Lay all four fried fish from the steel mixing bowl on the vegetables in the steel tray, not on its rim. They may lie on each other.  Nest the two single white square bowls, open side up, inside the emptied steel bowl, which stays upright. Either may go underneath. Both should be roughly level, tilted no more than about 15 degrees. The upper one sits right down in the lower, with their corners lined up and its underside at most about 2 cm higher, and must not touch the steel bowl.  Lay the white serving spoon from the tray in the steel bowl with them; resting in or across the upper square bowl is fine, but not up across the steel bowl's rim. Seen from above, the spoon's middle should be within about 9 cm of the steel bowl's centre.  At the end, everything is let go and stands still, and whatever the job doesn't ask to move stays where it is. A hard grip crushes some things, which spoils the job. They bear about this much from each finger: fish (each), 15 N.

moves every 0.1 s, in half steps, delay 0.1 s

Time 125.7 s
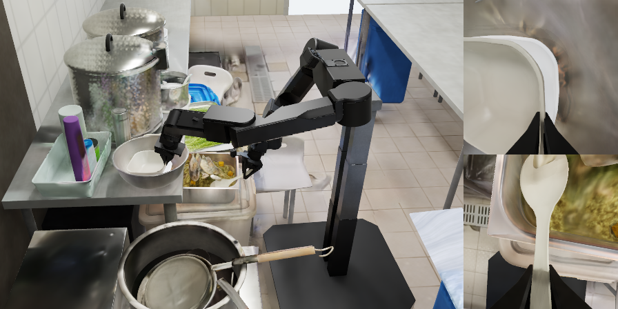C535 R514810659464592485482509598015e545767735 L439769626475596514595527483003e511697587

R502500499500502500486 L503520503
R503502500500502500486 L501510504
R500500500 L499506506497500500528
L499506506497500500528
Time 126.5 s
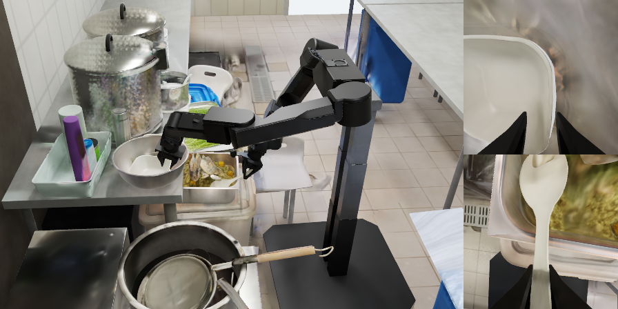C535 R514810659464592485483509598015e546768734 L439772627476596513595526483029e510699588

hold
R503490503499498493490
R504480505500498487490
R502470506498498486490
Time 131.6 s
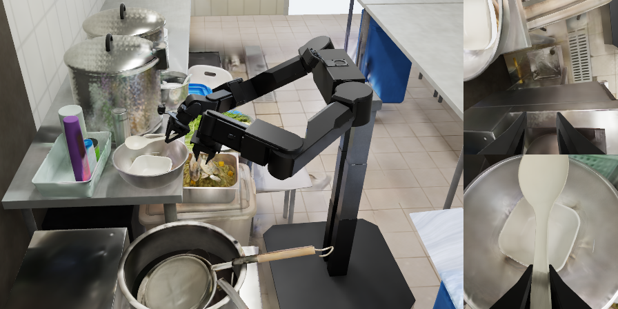C535 R439750636439576479476507597015e505728709 L475739589476596513595526483029e541688535

R506502482
R504502486
R501502494
hold
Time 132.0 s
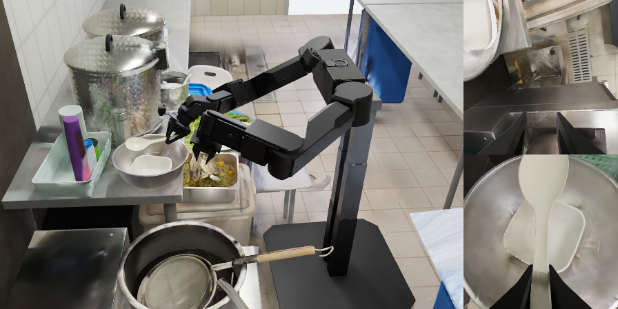C535 R440750634440577478475508596015e505728708 L475739589476596513595526482029e541688535

hold
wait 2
R489528493
R477556488503500497490
R475584489506502492490
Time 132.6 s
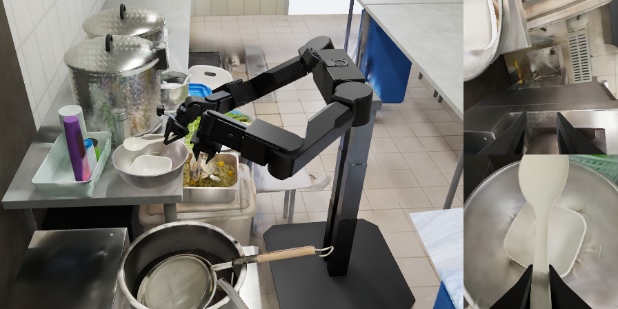C535 R437751633438575477474508596015e505728707 L475739589476596513595526482029e541688535

R474600493508502491490
R484586503506504492490
R492562509505504493490
R501546507
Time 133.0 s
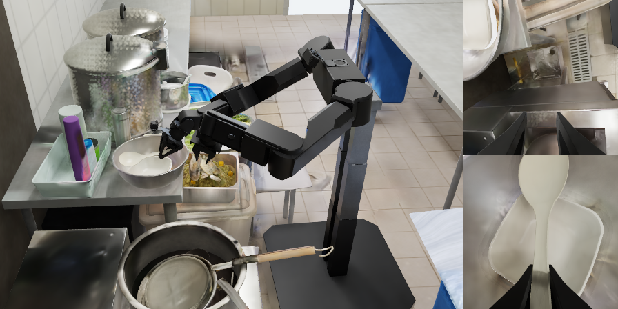C535 R432764631440578480474505597015e506731701 L475739589476596513595526483029e541688535

R503542503
R507534499
R508524501
R506512501500500497518
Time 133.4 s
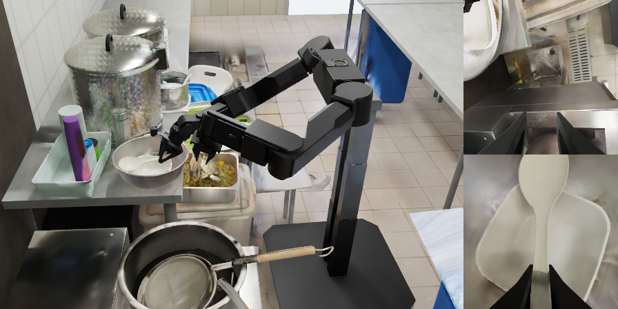C535 R432769631441578481475505597015e507733700 L475739589476596513595526483029e541688535

R506510501500500497518
R506510501500500497515
R506510501
R506508501
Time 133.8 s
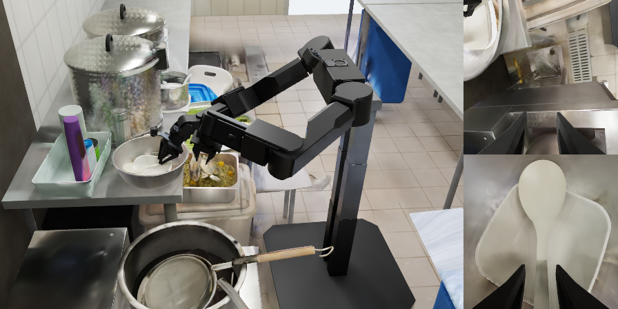C535 R432769631441578481475505597031e507733700 L475739589476596513595526483029e541688535

R503506500
hold
hold
hold
